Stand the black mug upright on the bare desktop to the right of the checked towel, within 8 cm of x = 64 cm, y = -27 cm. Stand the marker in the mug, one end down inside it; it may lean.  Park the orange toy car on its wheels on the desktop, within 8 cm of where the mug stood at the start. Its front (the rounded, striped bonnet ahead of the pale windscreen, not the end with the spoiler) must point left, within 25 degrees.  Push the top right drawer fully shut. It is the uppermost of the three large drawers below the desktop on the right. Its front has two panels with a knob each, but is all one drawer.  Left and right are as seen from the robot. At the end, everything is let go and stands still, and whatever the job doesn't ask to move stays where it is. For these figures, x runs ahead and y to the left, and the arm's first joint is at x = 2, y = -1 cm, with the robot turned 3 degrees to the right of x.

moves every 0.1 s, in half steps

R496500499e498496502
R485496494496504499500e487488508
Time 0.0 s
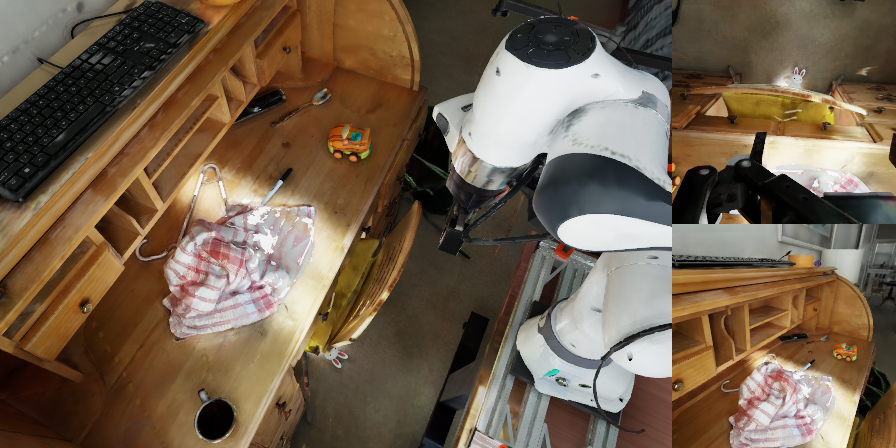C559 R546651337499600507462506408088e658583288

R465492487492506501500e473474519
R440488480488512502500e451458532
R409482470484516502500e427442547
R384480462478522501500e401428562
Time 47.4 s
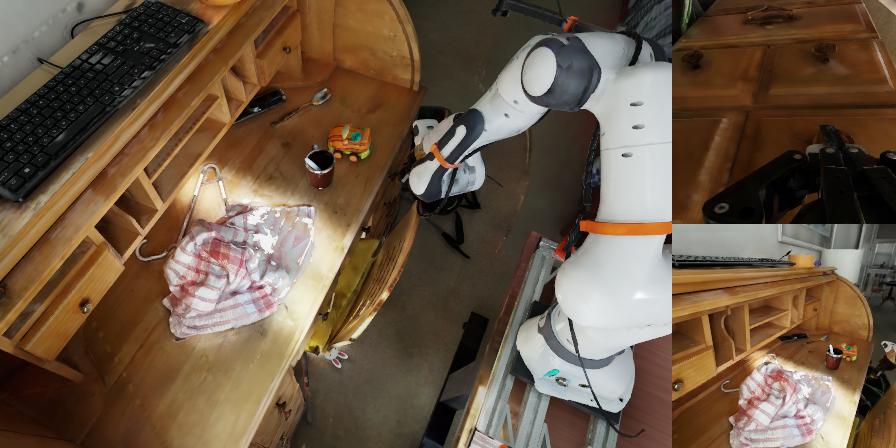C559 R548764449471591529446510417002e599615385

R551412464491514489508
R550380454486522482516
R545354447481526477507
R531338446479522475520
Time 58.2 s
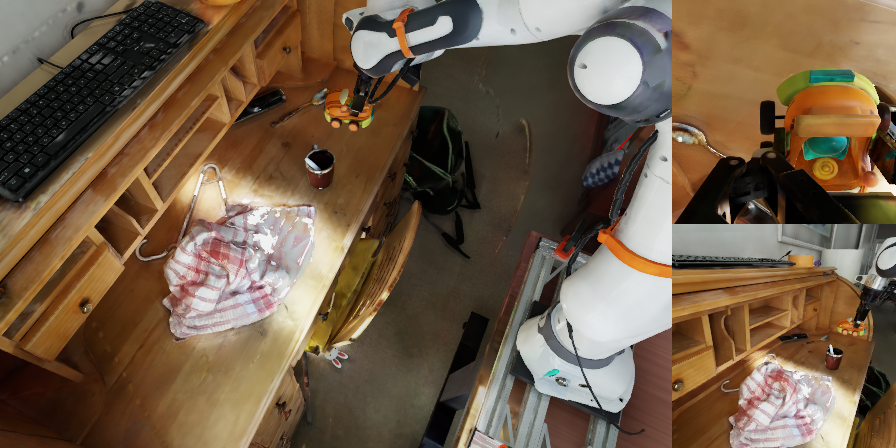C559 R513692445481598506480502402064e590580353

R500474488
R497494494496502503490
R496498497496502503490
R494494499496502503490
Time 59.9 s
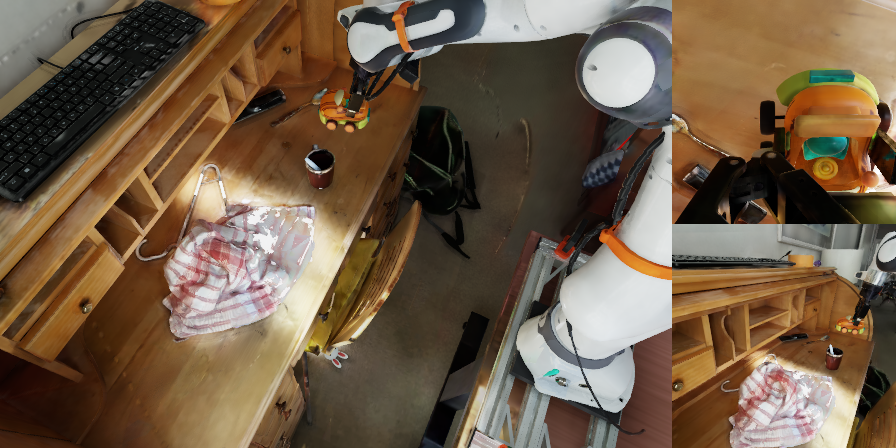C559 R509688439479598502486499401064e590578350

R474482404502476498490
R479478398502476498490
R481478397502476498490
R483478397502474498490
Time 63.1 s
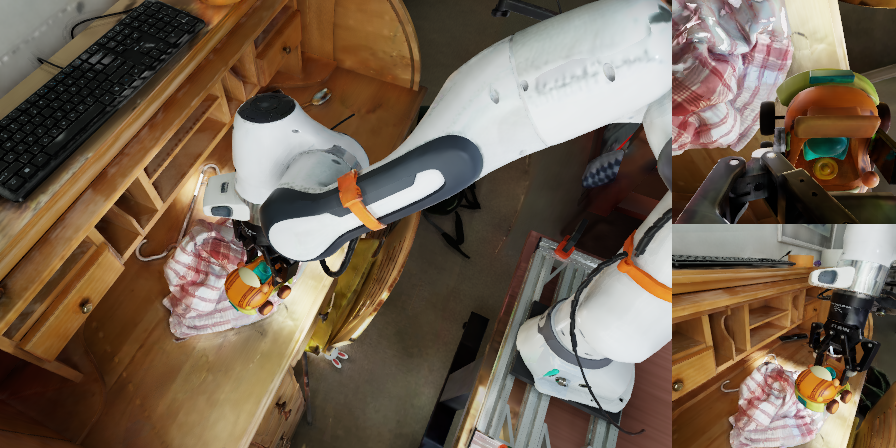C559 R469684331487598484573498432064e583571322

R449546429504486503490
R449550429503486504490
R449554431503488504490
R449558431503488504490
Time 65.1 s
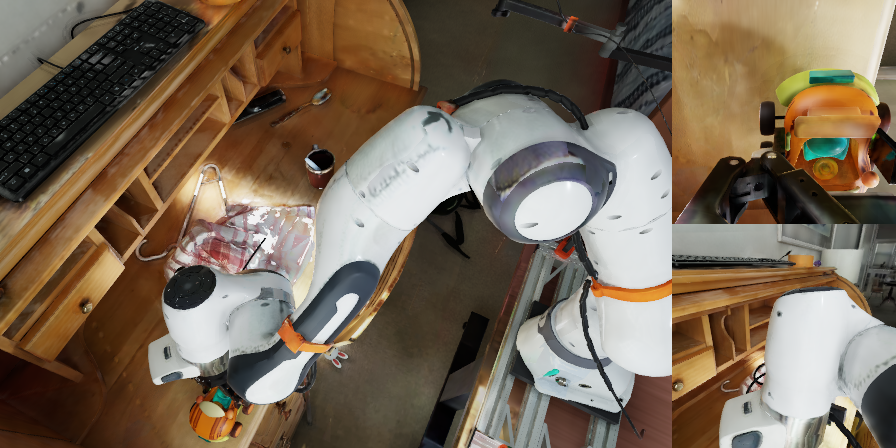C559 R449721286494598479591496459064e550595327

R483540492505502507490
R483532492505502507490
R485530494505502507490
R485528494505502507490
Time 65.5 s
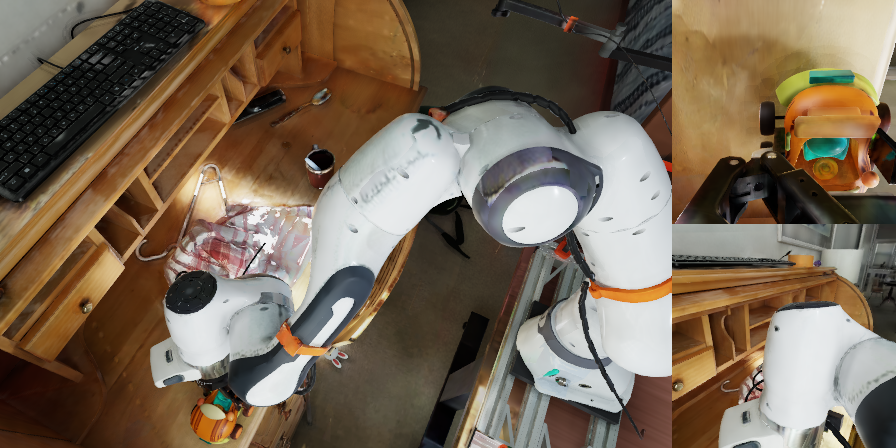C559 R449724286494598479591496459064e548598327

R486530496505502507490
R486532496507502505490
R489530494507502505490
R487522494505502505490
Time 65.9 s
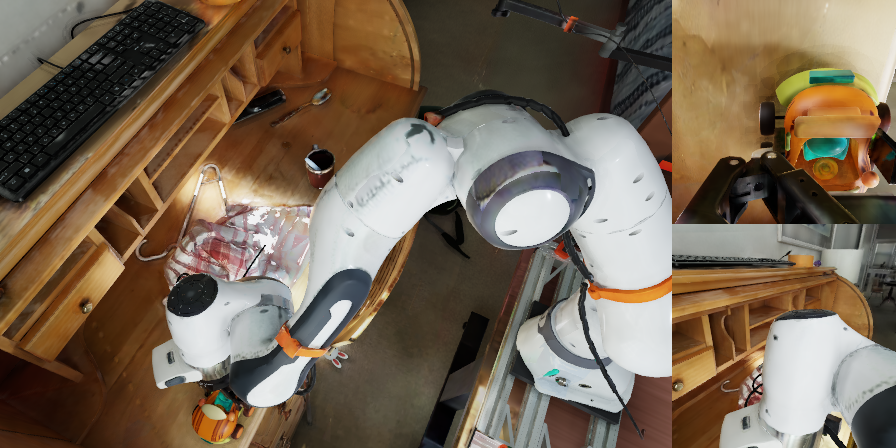C559 R449727286495598479591496460064e547599327

R487516494505502507490
R486512496505502507490
R488512496505502507490
R490512497505502507490
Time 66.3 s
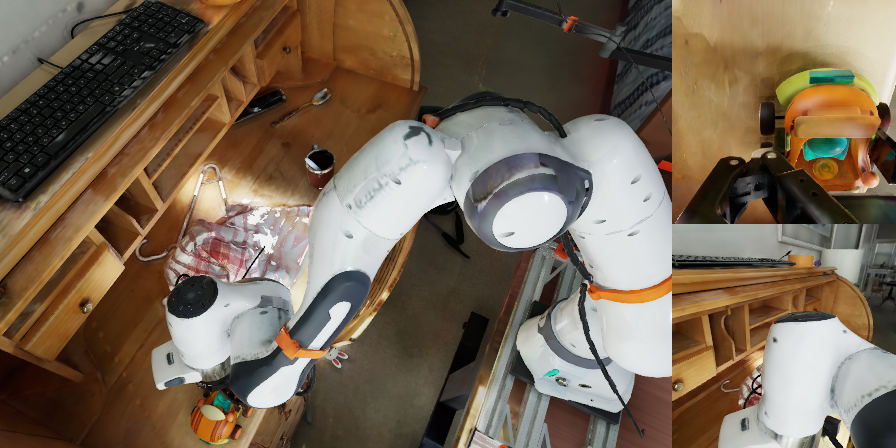C559 R448727286494598479591497459064e547599327

R493512495505502505490
R497510496
R500504498
hold
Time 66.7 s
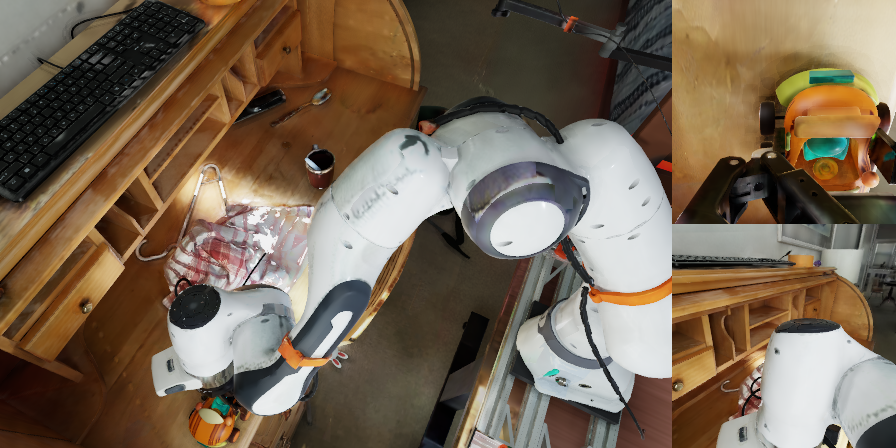C559 R447729285492598481591500459064e546600325

R501500504
R501500506
R501500506
R501500504
R501500504
R501500504
R501498504
R501498504
R501498504500500500525
R501498504500500500525
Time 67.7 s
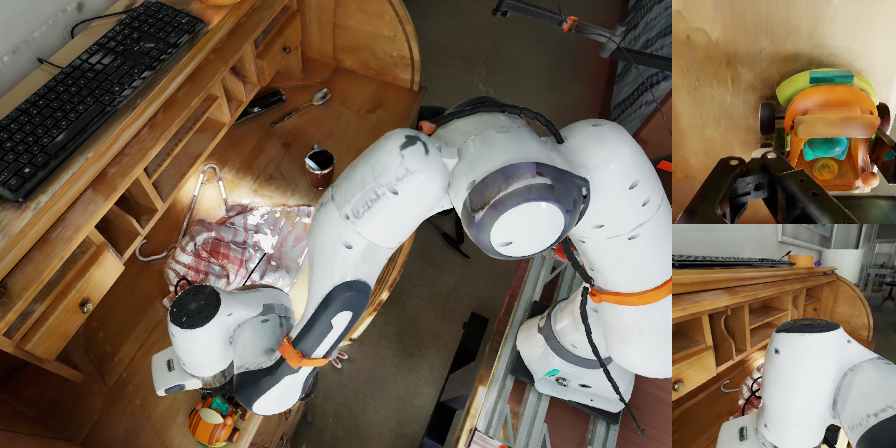C559 R447729285491598481591500458068e546600325

R502498502500500500525
R502498498500500500516
R503496492498498500507
R503496492
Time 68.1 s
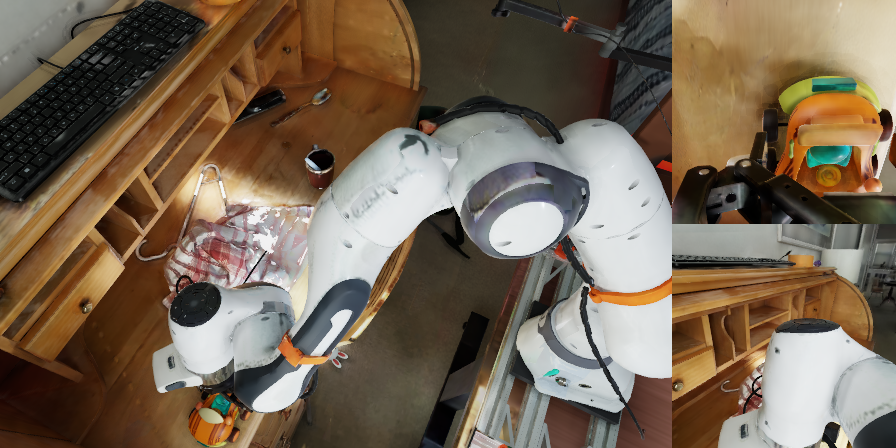C559 R447729286491598482591500458088e546600325

R503496492
R503496492
R503496494
R503498496
hold
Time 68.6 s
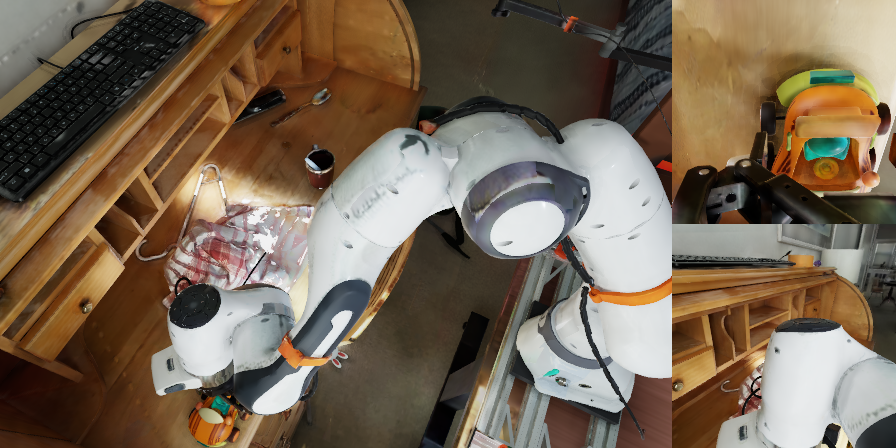C559 R447729285491598481591500458088e546600325

hold
hold
hold
R504480501
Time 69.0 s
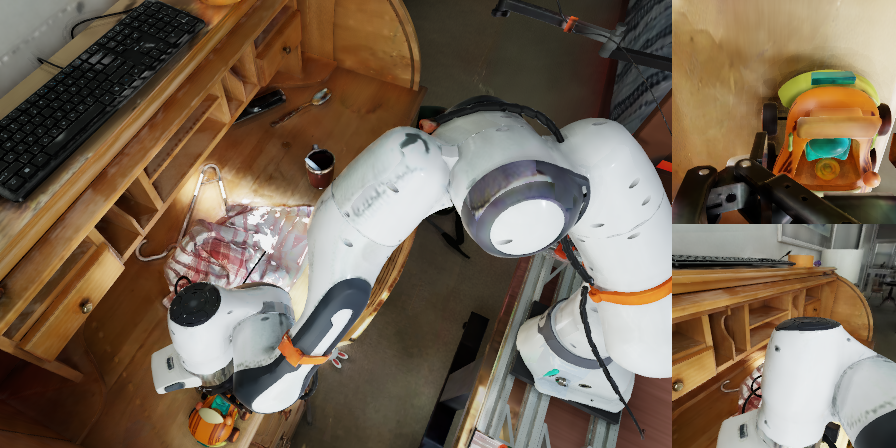C559 R446728286491598481591500459088e546600325

R504458499
R506436501
R512422504
R527420508
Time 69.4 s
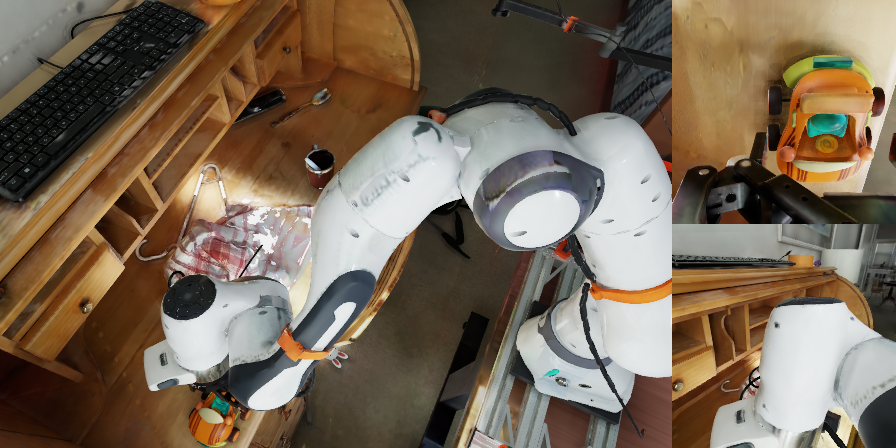C559 R446721285490598481591501459088e549596326

R539426509
R556434516
R570438519
R580438523
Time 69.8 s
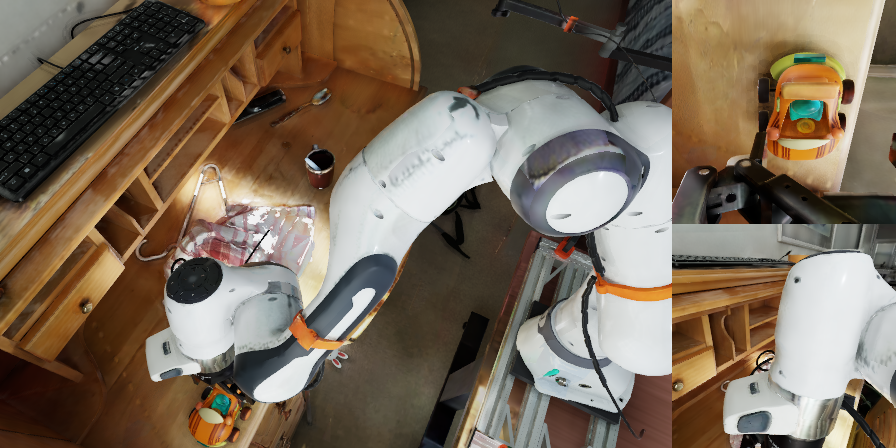C559 R450712287490598480591501459088e554590326

R583436525
R587432526
R587430528
R587428528
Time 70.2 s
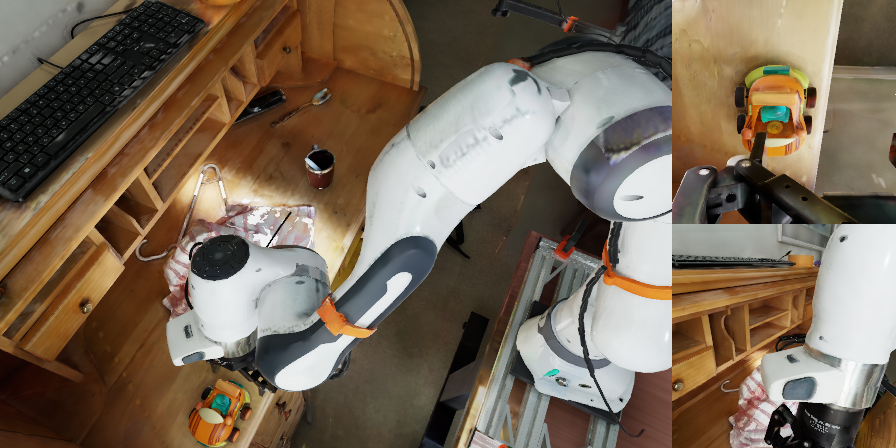C559 R459704290491597480591500459088e565581325

R587428528
R587428528
R585426527
R583426529
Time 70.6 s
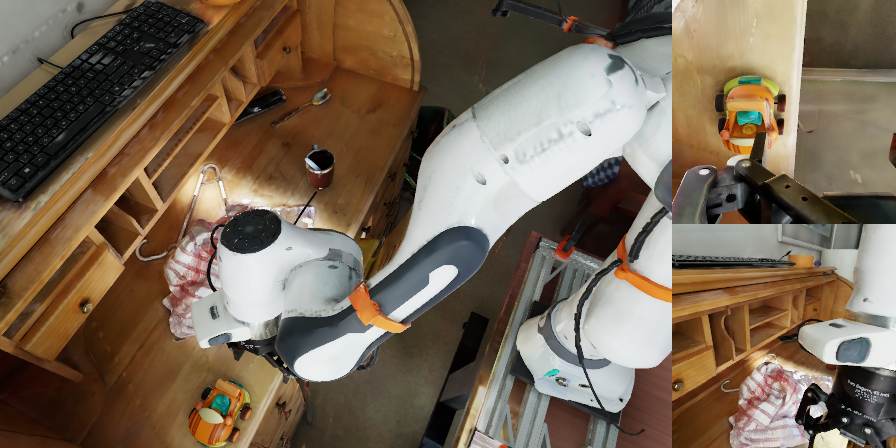C559 R472694293492597479591499459088e579572318

R581426529
R579424527
R579424527
R556440518
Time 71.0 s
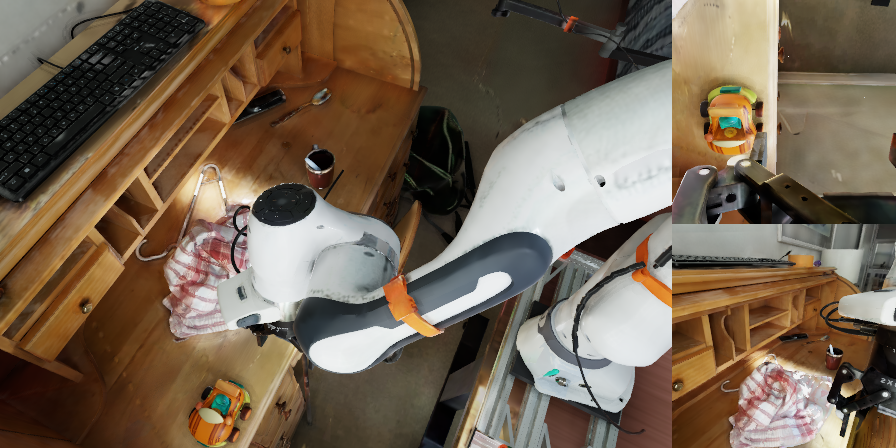C559 R482685297493598480591498459088e592567307

R535458513
R517472506
R506482503
R500486500
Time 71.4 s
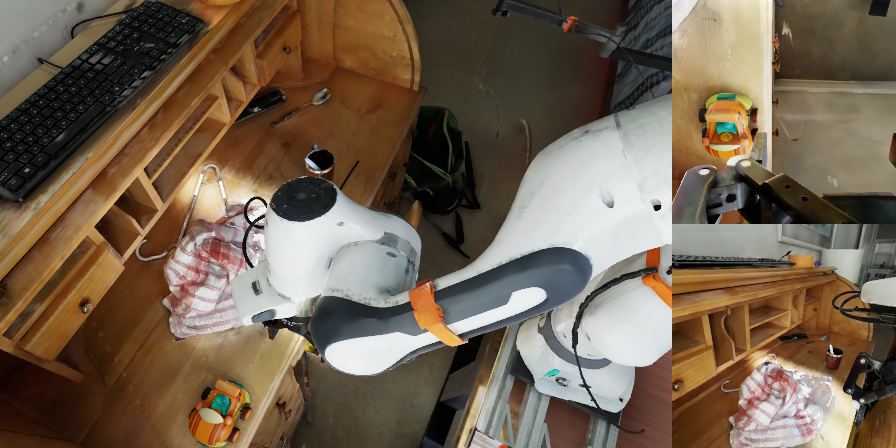C559 R486683298492598483591500459088e598566301

R496486497
R494486497
R495488495
R495490495
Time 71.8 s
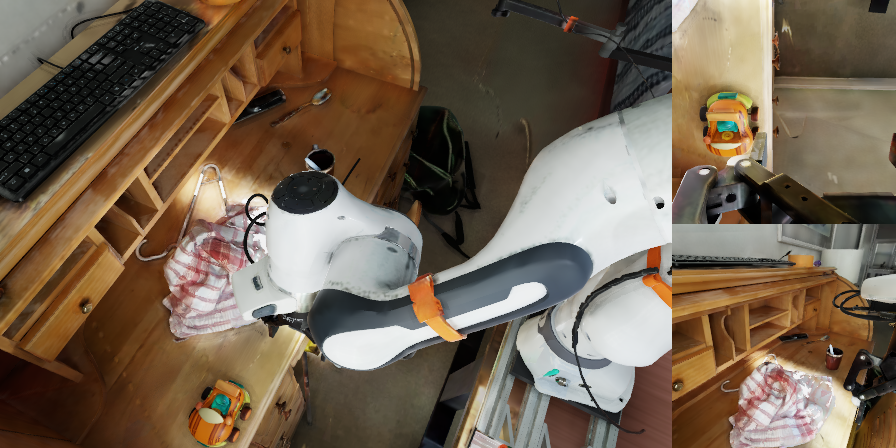C559 R486682299492598481591500459088e598566301

R495492493
R497496496
R499500496
hold
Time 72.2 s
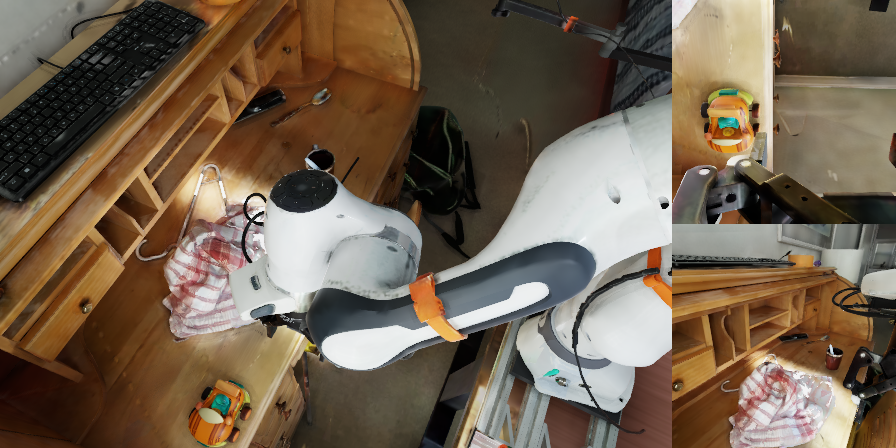C559 R486681298492598481591500459088e599566301

hold
hold
hold
hold
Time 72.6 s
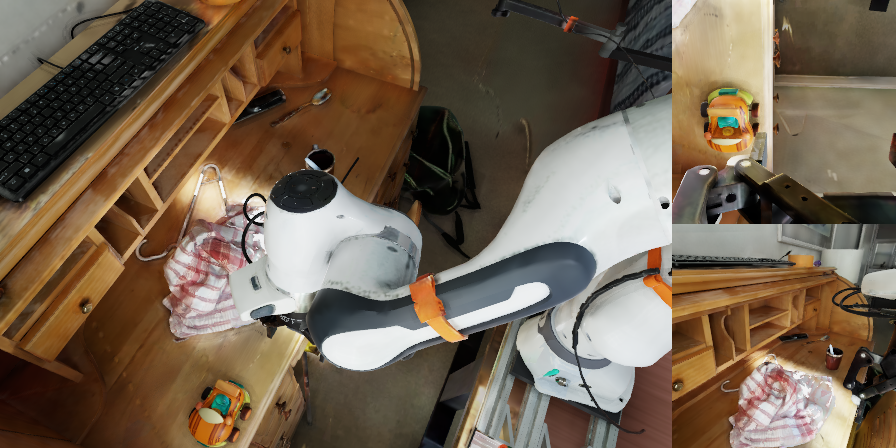C559 R486681298492598481591500459088e599566301

hold
hold
hold
hold
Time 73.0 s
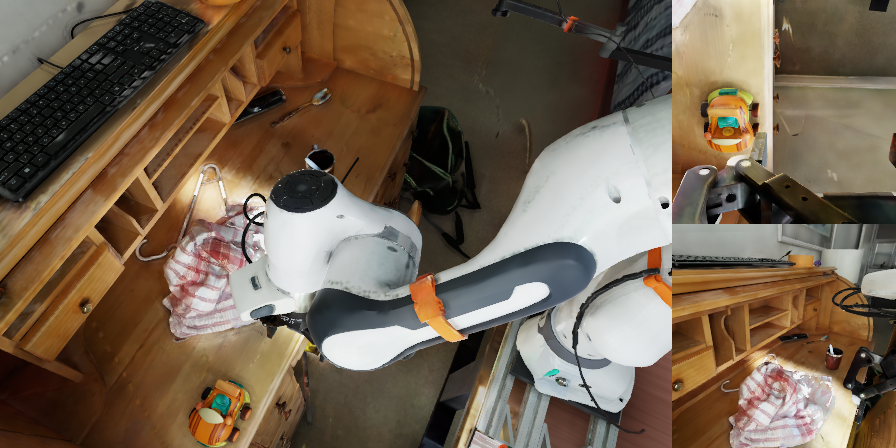C559 R486681298492598481591500459088e599566301

hold
hold
hold
hold
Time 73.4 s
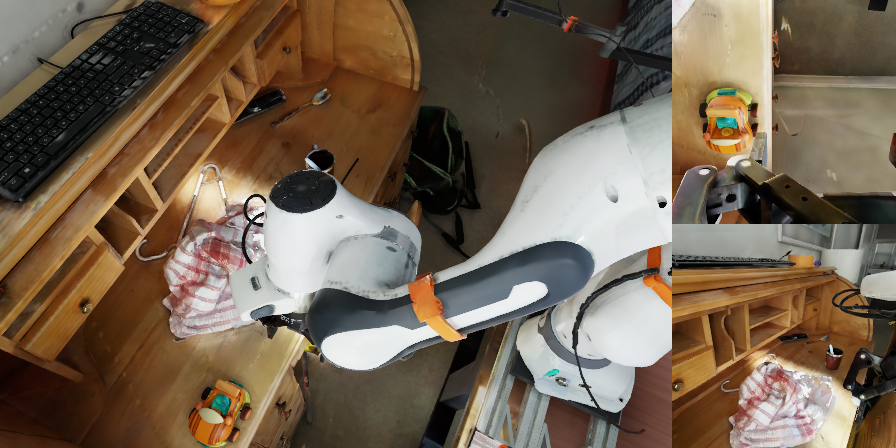C559 R486681298492598481591500459088e598566301

done
